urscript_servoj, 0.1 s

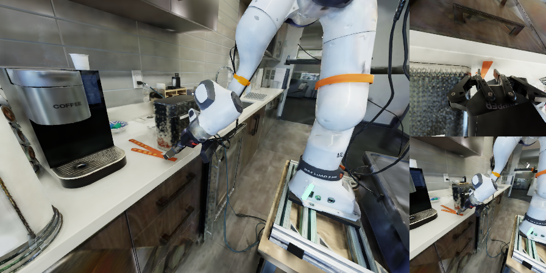R joints -7 11 31 -138 -141 161 144, 502 249 26, 69 17 -71, -24 97 0, 42. Camera 90 635 354, 49 -77 -40, -83 -55 5
servoj([-0.1235, 0.1995, 0.5453, -2.4058, -2.4675, 2.8167, 2.5107])
rq_move(132)

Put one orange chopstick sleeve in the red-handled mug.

servoj([-0.1228, 0.2354, 0.5473, -2.4071, -2.4901, 2.7838, 2.5255])
rq_move(133)
